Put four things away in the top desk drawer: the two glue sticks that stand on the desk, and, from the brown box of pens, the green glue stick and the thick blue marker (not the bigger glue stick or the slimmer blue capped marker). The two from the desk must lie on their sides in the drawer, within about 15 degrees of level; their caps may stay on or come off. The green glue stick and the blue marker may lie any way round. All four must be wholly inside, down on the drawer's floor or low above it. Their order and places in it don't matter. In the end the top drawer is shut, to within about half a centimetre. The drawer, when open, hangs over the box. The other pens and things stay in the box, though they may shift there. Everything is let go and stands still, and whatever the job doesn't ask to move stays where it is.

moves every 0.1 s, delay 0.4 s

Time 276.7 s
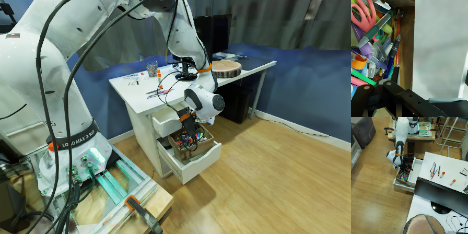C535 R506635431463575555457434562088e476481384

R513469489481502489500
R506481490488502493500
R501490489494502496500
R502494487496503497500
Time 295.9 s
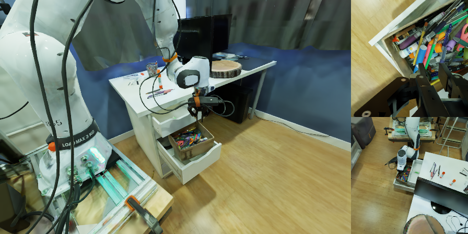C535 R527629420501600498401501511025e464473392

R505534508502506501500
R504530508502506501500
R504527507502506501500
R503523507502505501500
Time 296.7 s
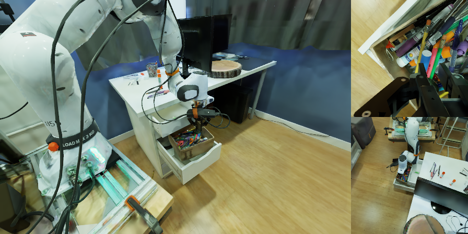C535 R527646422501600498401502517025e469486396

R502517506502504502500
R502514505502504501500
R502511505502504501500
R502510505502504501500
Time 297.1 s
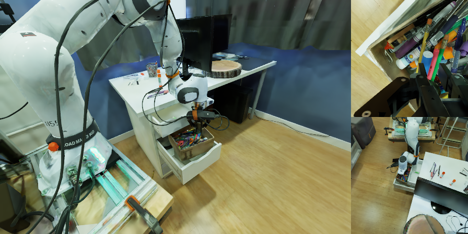C535 R527649422501600498402502518025e469489396

R502509505502504502500
R502509505502504502500
R501508503502503502500
R501506501
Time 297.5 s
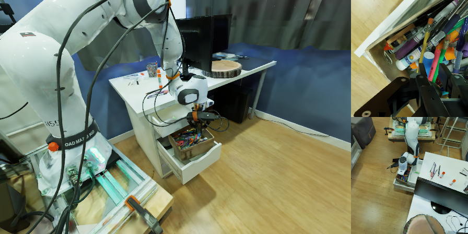C535 R527650422501600498402502518025e470491396

R500504500
hold
hold
R498498501
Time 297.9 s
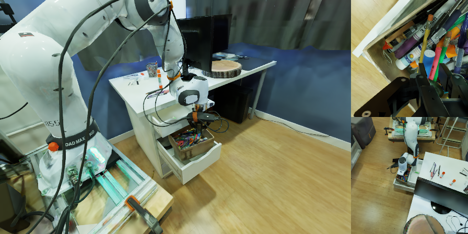C535 R527652423500600500402500521025e471492396

R499498500
R499498499
R499498499
R499498499
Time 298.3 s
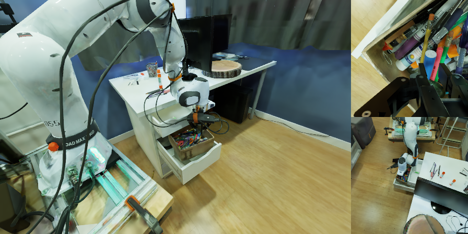C535 R527653423500600500402500522025e472493395

R499498499
R499498499
R499498499
R499498498
R499498498
R499498498
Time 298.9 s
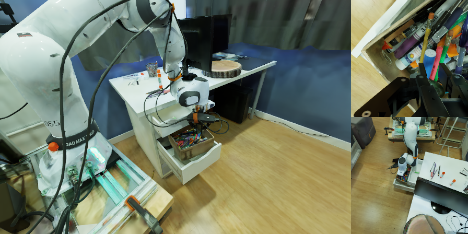C535 R527653424500600500402500521025e472493395

R499498498
R499498499
R500498499
hold
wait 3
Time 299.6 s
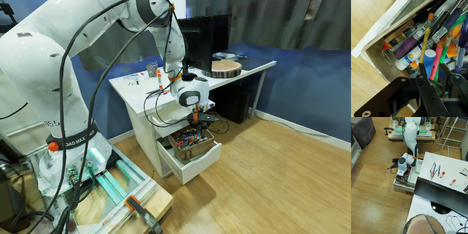C535 R527652424499600500402499521025e472493395

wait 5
R500503500
R499506500
R499509501500501499500
R500511501
R500514502
R501517502
R502518502500501499500
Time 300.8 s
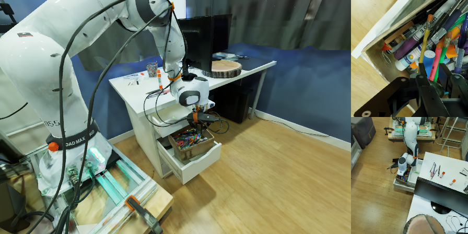C535 R527652423499600499402499521025e472493395

R504519503
R506520505
R507518506
R507519506
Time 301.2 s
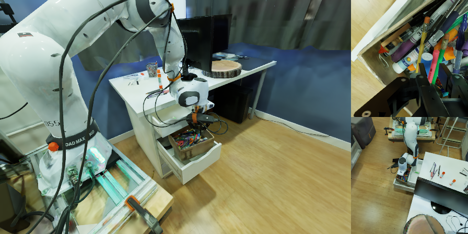C535 R526654422498600499403499522025e472493396

R507519506
R507518506
R507519506
R507520506
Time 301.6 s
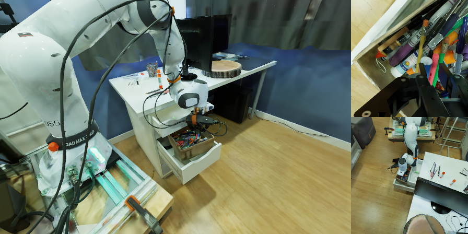C535 R525656422498600498403499523025e472495396

R508518507
R508519507
R508520507502500498500
R507519506502500498500
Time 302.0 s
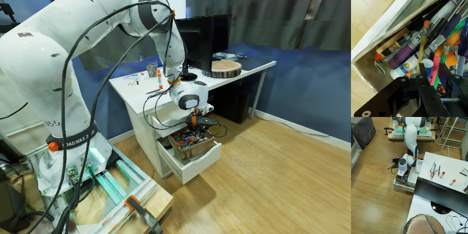C535 R525658422498600498403499523025e472497396

R507519506502500498500
R507520506502500498500
R500500500500500500500
hold
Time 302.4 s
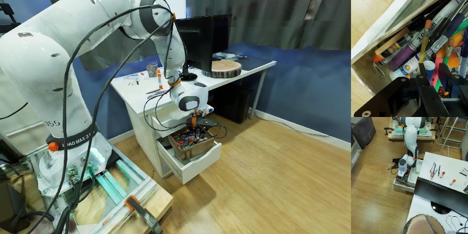C535 R525660422498600497403499523025e473499397

hold
hold
R500501500500500500475
R500501500500500500475
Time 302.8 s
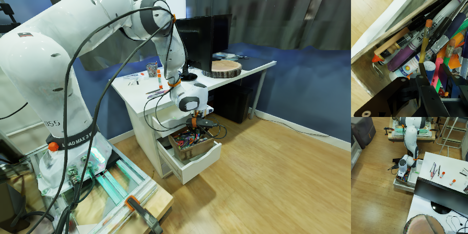C535 R525661422498600497403499522025e473500397

R501501500500500500478
R499503500500500500488
R498504500500500500490
R498503500500500500490
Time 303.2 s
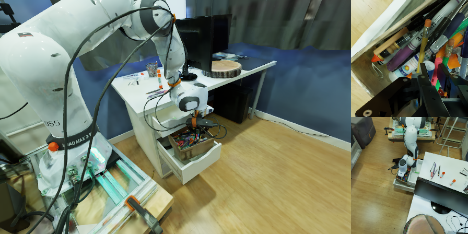C535 R526660422498600497403499522011e473499397

R498503500500500500490
R498503500
R498503500
R498503500
R498503500
R498503500
R498503500
R498503500
R498503500
R498503500
R498503500
R498503500
R498503500
R498498495
R497493489
R496486483
R494478478
R494456477
R494436480501498501490
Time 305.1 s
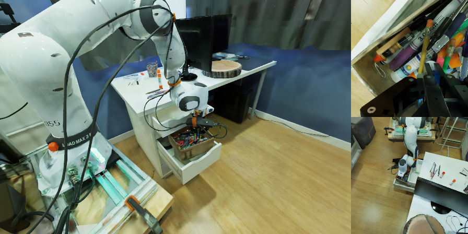C535 R526660422499600497403499523009e473498396

R497418486504496501490
R500429492504496500490
R499423493506495500490
R497421493507493500490
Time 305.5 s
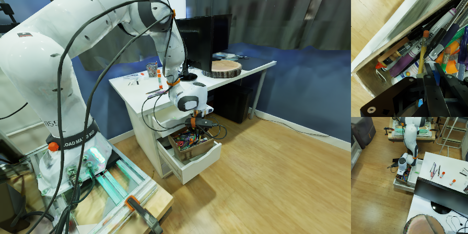C535 R524655416498600496403499524009e472492395

R497415493508492500490
R498408494509491500490
R498427494507493500490
R496426494507492500490
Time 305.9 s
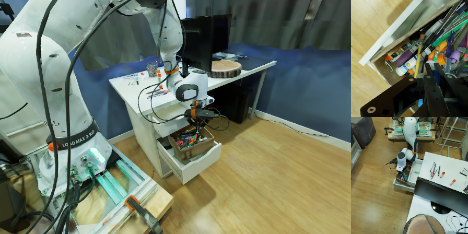C535 R524637415500600499402500520009e469476389

R492429498505488500491
R490428503504484500491
R485443510500479499491
R482459515497476498491
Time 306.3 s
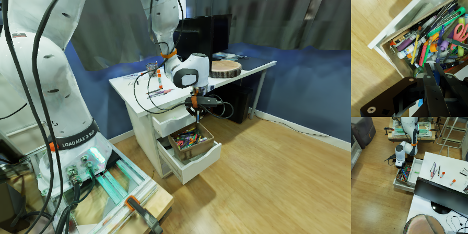C535 R524617415501600506401500514009e464461380

R479481519493475498491
R479497522491475498491
R482506523489476498491
R486511524489477497491
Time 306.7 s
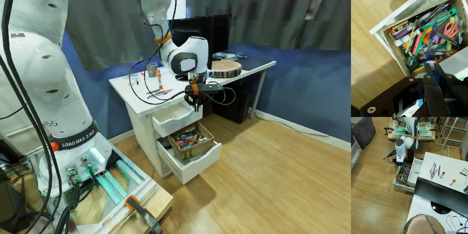C535 R520603418501600506400501497009e457452374

R490516528491480497491
R492520532493482498491
R497517528495486499491
R498519529499490500491
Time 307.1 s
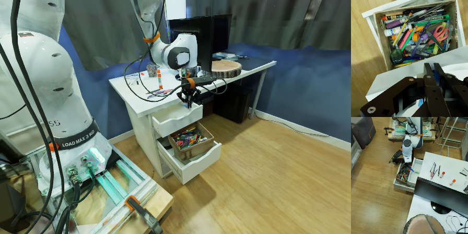C535 R510604425502600497405501469009e453452378

R497521531503493501491
R500517528504495502491
R499520532507495502491
R499522534509496503491
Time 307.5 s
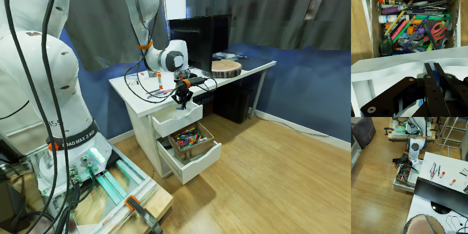C535 R504611432503600491411499454009e452456385

R501519531509497503491
R503520527510498504491
R506520523510498503491
R508518521510498503491
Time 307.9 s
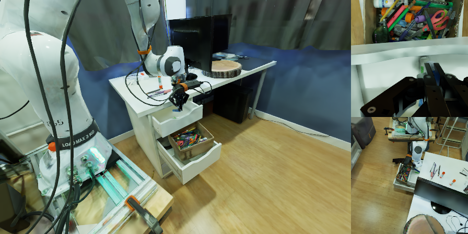C535 R498618439501600494414498450009e454461389

R510514518508499502491
R512512515508499502491
R513509514508499502491
R514507512507500502491
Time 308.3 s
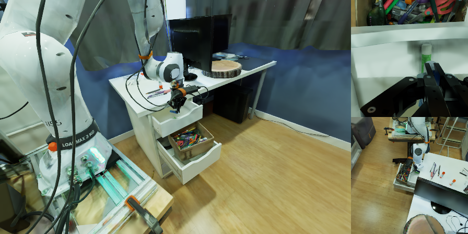C535 R495626444497600500415498448009e459467391

R515507511507500501491
R515506510507500501491
R513506511507500501491
R513506510506500501491
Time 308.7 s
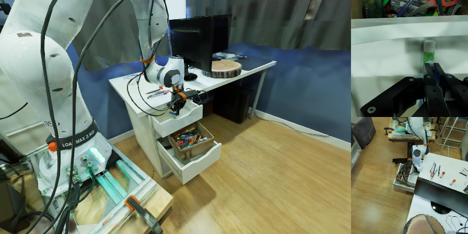C535 R494630445494600505415497447009e463471390

R514503510505500500521
R515500509505500499521
R515497509504500499520
R514495509504499499511
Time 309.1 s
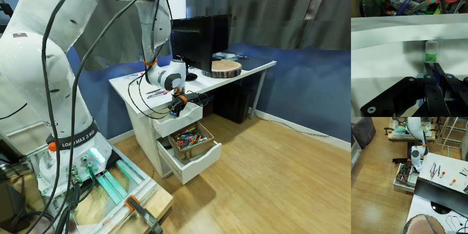C535 R494633445492599508415497447009e467473389

R514495509504499499500
R514495508503500499500
R512496506
R508498503
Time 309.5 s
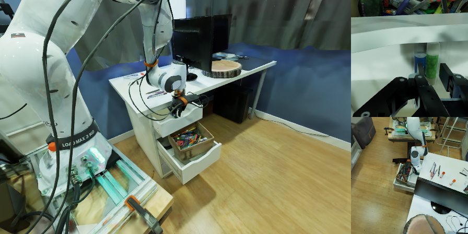C535 R494634446491599509415497447030e468474389

R503500502
hold
hold
hold
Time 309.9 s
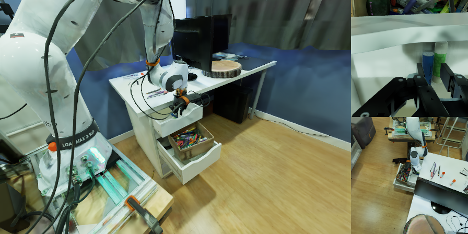C535 R497633448492599511415499447030e469475388

hold
hold
hold
hold
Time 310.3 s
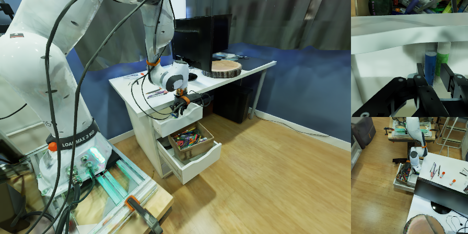C535 R497633448492599511415499447030e469475388

R505498492498500498500
R511497484495500497500
R515497477493500495500
R516495474492500495500
R512493477494499496500
R508492480495499497500
R507491481496499498500
R506491480497499499500
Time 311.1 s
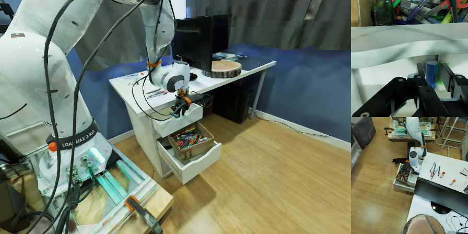C535 R501634444495600508415500448030e468475389

R509491474497500499500
R514491468497500499500
R521491457497500499500
R526492449497500499500
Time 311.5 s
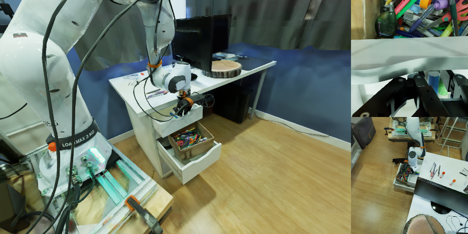C535 R503634442497600507415501447030e468475389

R530492443
R532492441
R525492450
R519491459
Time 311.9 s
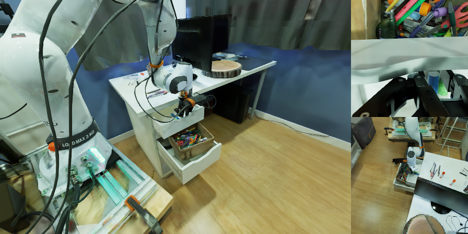C535 R507634436497600506415500447030e470474386

R514491467
R504479482
R496467492
R489448503501498501500
